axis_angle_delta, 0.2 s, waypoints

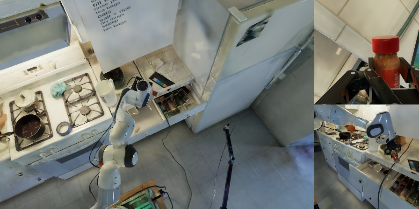R 708 -539 75, 35 -24 -91, 56 -72 41, 43. Camera -61 -250 1436, 42 -20 -89, -43 -90 0

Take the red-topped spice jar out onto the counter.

position: 2.5 4.0 0.6; rotation: 0.33 0.63 -0.70 2.0; gripper: 0.3
